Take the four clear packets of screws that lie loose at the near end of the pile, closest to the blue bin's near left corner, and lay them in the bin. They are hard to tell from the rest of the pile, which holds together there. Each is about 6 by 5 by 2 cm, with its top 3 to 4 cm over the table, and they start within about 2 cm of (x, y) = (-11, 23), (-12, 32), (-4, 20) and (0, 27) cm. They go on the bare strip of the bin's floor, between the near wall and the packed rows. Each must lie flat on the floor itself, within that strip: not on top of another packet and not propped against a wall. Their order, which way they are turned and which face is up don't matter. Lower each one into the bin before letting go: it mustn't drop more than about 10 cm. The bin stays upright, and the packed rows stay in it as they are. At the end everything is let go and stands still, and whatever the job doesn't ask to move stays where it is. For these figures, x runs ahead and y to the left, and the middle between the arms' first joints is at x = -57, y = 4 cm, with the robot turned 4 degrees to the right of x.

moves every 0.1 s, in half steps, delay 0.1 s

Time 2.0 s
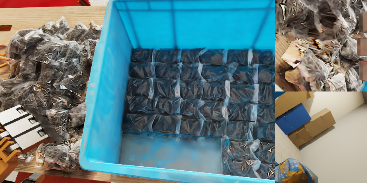C567 R585662220513537592401495515114e568658130 L406664267505600503500497600074e388656162

L499494504
L501494504
L501494504
L500496502
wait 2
L495514507501488508491
L490528514504478514491
L492544511505468517500e548472433
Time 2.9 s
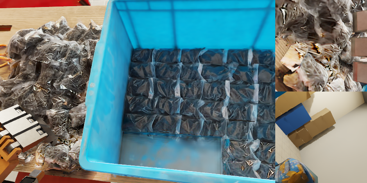C567 R585662220513537592401495515114e568658130 L405665268501600506494495600064e391654159

L495554507504460522500e562456417
L498550498501464518500
L501542496500472514500
L504534497499486506500e498484462
L504528497e466506477
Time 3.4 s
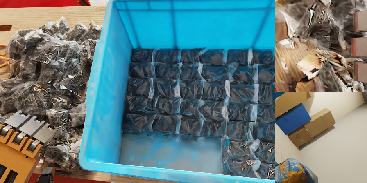C567 R585662220513537592401495515114e568658130 L404677270483598507467488594064e404645144

L499522496
L499518496
L501514496e463508484
L501510496e450510478
L499510496
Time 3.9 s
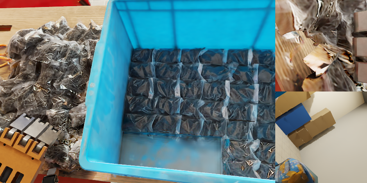C567 R585662220513537592401495515114e568658130 L404681269483598507467487593064e398646140

L499508496
L500504498e474504492
Le474504492
hold
hold
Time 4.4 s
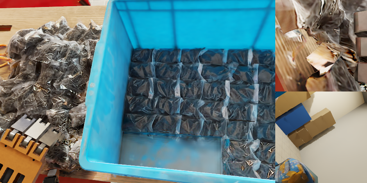C567 R585662220513537592401495515114e568658130 L404682269483598507467487594064e392647138

hold
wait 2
L500500502500500500479
L500500502500500500479
L499500504e460508492
L499498504e450510492
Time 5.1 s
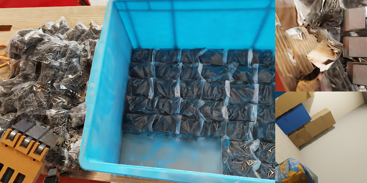C567 R585662220513537592401495515114e568658130 L405682269484598506467488594043e391647137

hold
hold
L500494502500502500500
L500488502
L498476502500510498500
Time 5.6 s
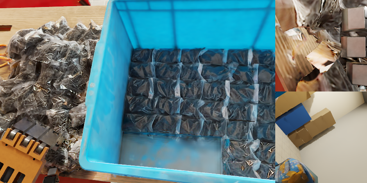C567 R585662220513537592401495515114e568658130 L405682269484598506467489594042e383649137

L498466502500514498500e425518512
L493454505502526500500e392524534
L491446506501536496500
L489452508501540496500
L491460508499540496500
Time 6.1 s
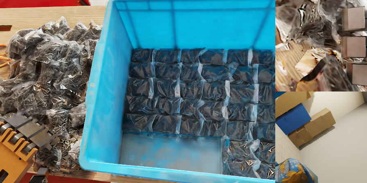C567 R585662220513537592401495515114e568658130 L403672269489599508488491599042e362653145

L493468505500532498500
L493478507500524498500
L499488504500514498500
L498494502
hold
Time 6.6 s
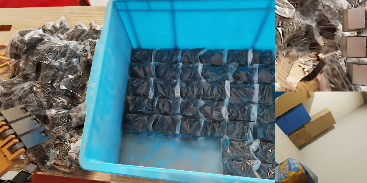C567 R585662220513537592401495515114e568658130 L402666271493599509510492599042e345654160

hold
hold
L503474504498504500500
L503448506494510499500
L506410513492518501500
L511388516488522504500
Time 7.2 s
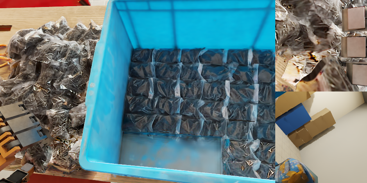C567 R585662220513537592401495515114e568658130 L403659271494600505516496599042e339652167

L519378517489524508500
L525380516487526510500e442438653
L535382515486526514500e462420664
L541386514486526516500
L559394515487528518500
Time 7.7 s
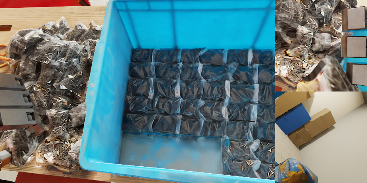C567 R585662220513537592401495515114e568658130 L411628273487599491538513592042e325637205

L575406512485528521500
L595426509485528521500
L607444509485530519500
L618466505484530517500
L624480500484528517500
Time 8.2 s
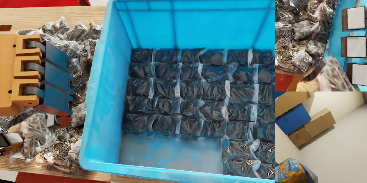C567 R585662220513537592401495515114e568658130 L434610276467592481556536575042e343613240

L625492498484526515500
L623500498484526515500e661438529
L599502496488520512500e638448512
L574504492491514509500
L538502496496508503500
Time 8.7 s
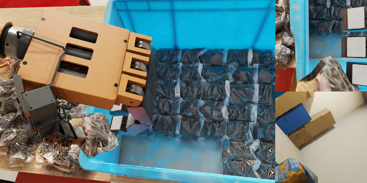C567 R585662220513537592401495515114e568658130 L463610276451584478564552556042e378598251

L510500498
hold
hold
hold
L501514508508500509500
L500528514515502516500
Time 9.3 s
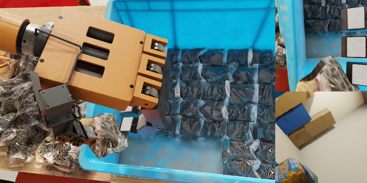C567 R585662220513537592401495515114e568658130 L465611276448583480565553555042e384595251

L502562522522506523500
L504594526527510530500e545506489
L505610517518510525500e548524482
L505620505507510517500
L504622501502512512500
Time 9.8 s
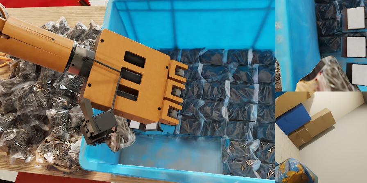C567 R585662220513537592401495515114e568658130 L467631281432573499558555560042e391595248

L504620499499512508500
L503608495497510507500
L501590496499508504500e530518483
L500570498498506502500e526514486
L500554498498506502500
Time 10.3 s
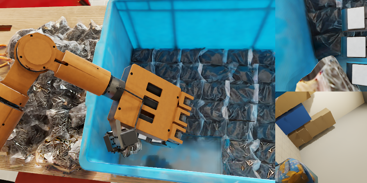C567 R585662220513537592401495515114e568658130 L466660282427568506560559555042e397601244

L500536498
L502522498
L502510500
hold
hold
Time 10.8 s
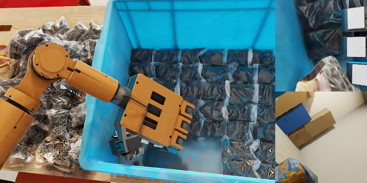C567 R585662220513537592401495515114e568658130 L466667281427568507560560553042e400602243

hold
L500500500500500500524
L500500500500502500524
L498500500500500500505
hold
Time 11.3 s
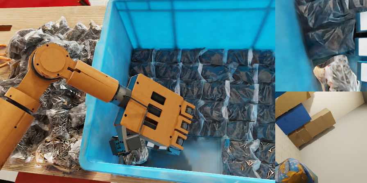C567 R585662220513537592401495515114e568658130 L467667281427568506560560552065e400601243

hold
hold
hold
L500488500
L500478500
